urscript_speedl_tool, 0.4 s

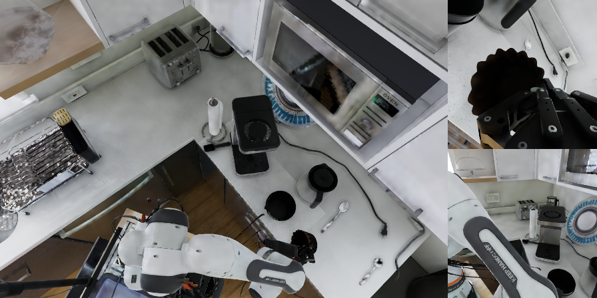R 361 1179 79, 73 46 50, 64 -72 -27, 5. Camera 1513, 0 91 41, 100 0 0

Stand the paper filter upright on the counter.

speedl(in_tool([-0.012, 0.027, 0.031, 0.33, -0.27, 0.37]), a=5)
rq_move(255)
